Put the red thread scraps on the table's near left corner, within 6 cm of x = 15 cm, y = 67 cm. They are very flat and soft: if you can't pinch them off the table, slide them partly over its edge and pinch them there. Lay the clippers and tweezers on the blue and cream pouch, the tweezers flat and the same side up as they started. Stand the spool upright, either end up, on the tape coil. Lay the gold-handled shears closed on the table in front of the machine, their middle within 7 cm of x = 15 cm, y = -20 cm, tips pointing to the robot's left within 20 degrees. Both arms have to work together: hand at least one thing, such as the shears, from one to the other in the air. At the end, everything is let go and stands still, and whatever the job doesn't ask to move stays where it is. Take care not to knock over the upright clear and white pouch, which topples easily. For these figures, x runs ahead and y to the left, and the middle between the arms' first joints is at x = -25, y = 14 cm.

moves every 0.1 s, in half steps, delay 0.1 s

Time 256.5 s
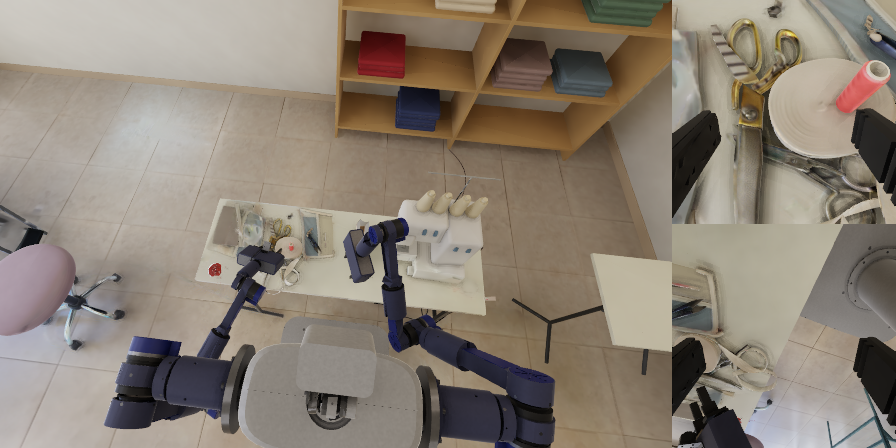C564 R516773341481598502523507403067e556760282 L442810375522570568596499470060e398787247

L490508501e505500493
L490510501
L490510501
L490510501
L492508501
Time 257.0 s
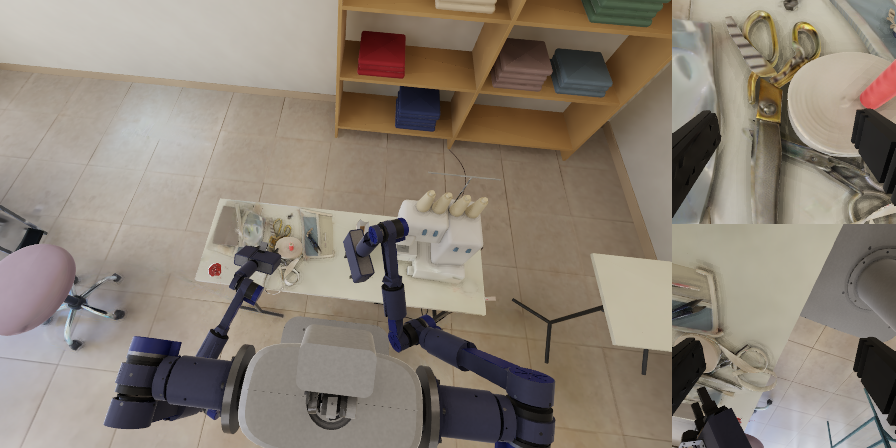C564 R516773341481598502523507403067e556760282 L439812375520570569596499472060e397787246

L492508501
L492508501
L494506501
L496504500
L494504501
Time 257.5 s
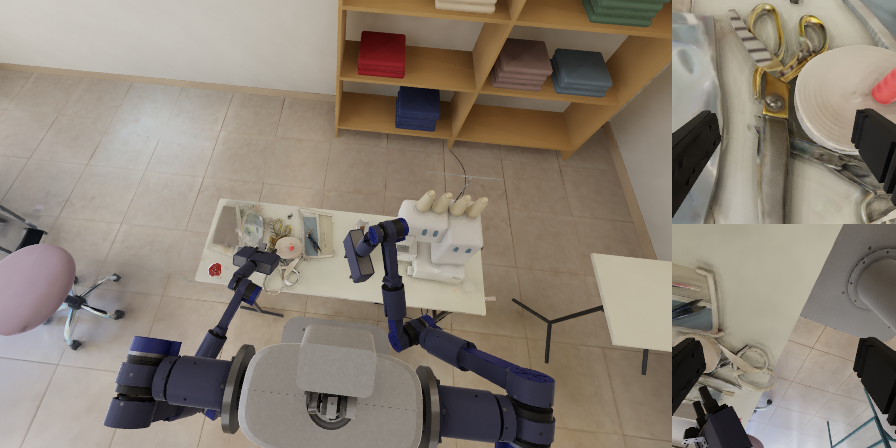C564 R516773341481598502523507403067e556760282 L438813375520570569596499472060e396787246

L494504501
L496504500
L496506500
L496506500
L496504500
